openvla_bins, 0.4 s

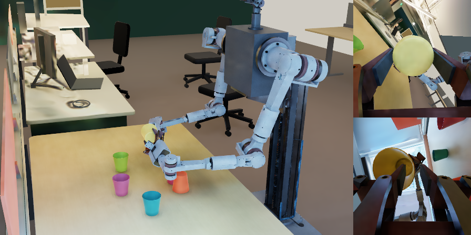R -120 95 1969, -6 27 -96, 23 94 25, 26. L -118 84 1902, -30 -44 85, 56 -80 -22, 61. Camera 954, 0 -94 -34

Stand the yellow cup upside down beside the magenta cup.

123 121 147 139 123 133 105 134 133 117 114 129 127 163
